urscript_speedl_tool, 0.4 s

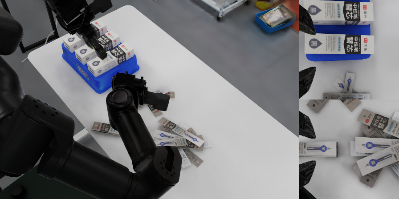R -64 1003 623, -2 100 1, -21 0 -98, 46. L -190 888 876, 20 97 16, 64 0 -77, 65. Camera 1064, 0 80 60, 100 -1 0

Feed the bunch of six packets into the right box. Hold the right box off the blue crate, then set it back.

speedl(in_tool([-0.011, -0.006, 0.020, -0.01, 0.00, -0.01]), a=5) # right
rq_move(132) # right
speedl(in_tool([0.013, -0.025, 0.003, 0.00, 0.01, 0.01]), a=5) # left
rq_move(69) # left
